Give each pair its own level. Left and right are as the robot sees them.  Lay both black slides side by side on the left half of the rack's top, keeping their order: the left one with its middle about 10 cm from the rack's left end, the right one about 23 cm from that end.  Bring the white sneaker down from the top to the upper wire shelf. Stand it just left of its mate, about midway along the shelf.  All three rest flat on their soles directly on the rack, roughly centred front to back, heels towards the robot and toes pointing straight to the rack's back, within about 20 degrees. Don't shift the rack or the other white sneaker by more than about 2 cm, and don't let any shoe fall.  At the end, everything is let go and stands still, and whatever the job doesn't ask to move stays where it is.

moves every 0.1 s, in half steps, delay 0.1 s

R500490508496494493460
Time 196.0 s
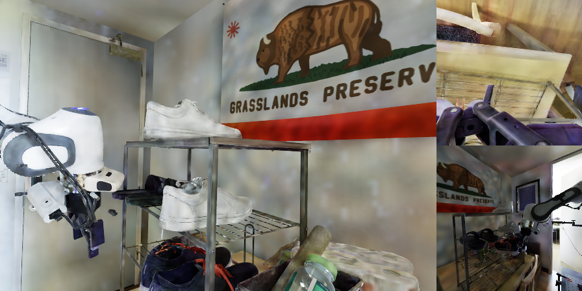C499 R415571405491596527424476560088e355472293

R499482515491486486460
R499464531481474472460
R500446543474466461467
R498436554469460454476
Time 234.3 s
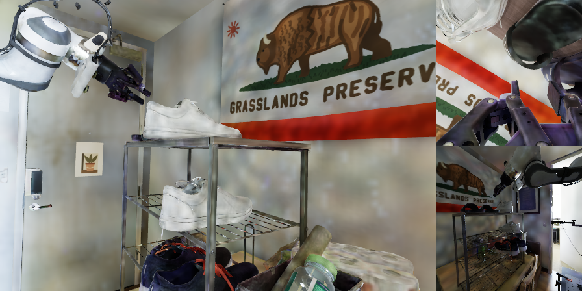C499 R439465443575549545434547558037e358471305

R489482357547548553500
R489484363545546551500
R489486371544544549500
R490490394536536539500
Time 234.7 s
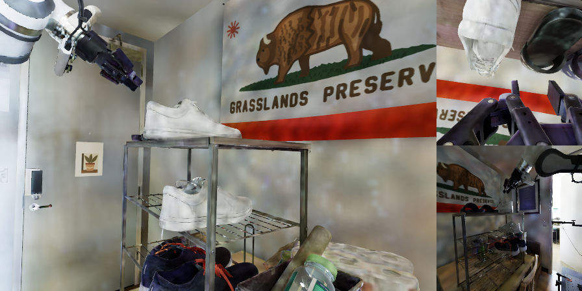C499 R438460424569558543440513579037e352472295

R493496415526530531500
R494506446515520519500
R495512468507514513500
R498514482504512507500
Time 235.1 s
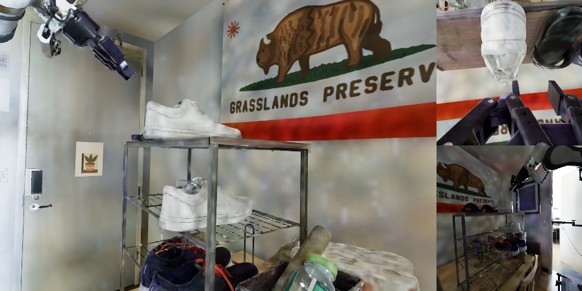C499 R437457413565562545448493585037e349473288

R499514488501510504500
R499512488501510504500
R499510488499508502500
R497506488499508502500
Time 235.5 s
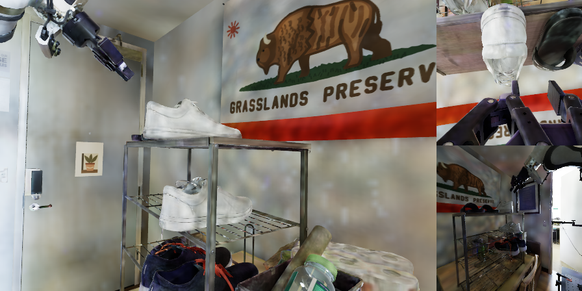C499 R437459413564563544450491586037e348473288

R498502490
R497500495
hold
hold
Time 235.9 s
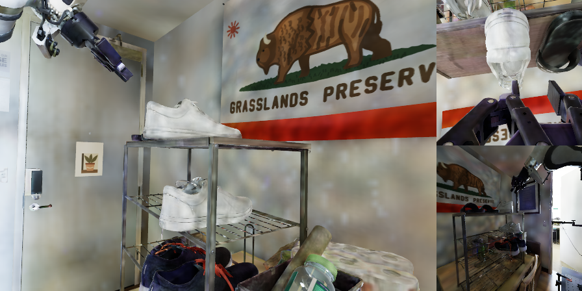C499 R436459412565564542452491587037e347474288

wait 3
R522514515500500502500
R542528531501500506500
R572546555504502509500
R594560577508502515500
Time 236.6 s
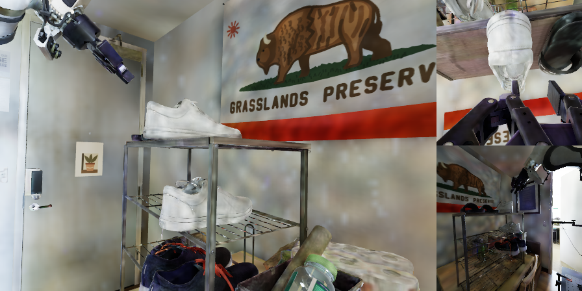C499 R439462413564565540454491588037e349473290

R597560582509500514500
R589554582509498512500
R572542572508498508500
R558534563510498506500
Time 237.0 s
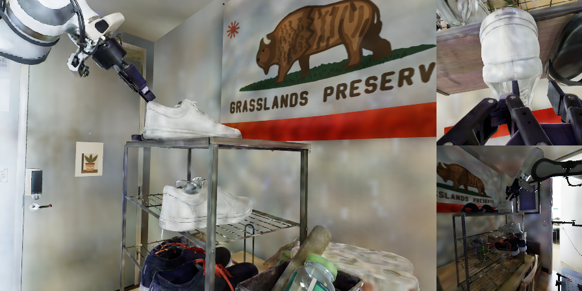C499 R451473420562568539456488589037e354471297

R548532555509496504500
R543534552509496502500
R542536548507496503500
R539540546507496503500
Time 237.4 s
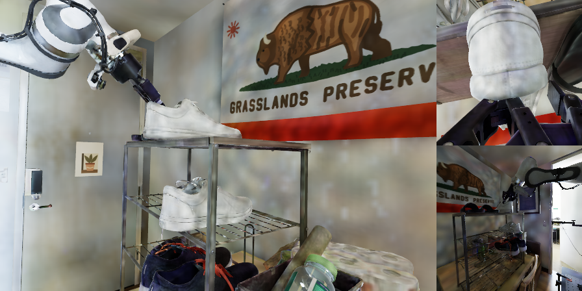C499 R458479426560569540457486589037e359471302

R529528536506496501500
R518518527506496501500
R511508520506498501500
R506504515
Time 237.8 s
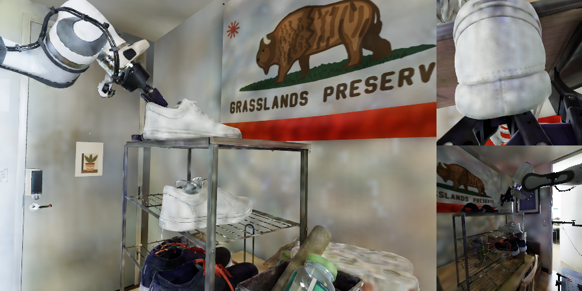C499 R462483429560569541456485589037e361471305

R505502513
R505502513
R503504512
R500504510
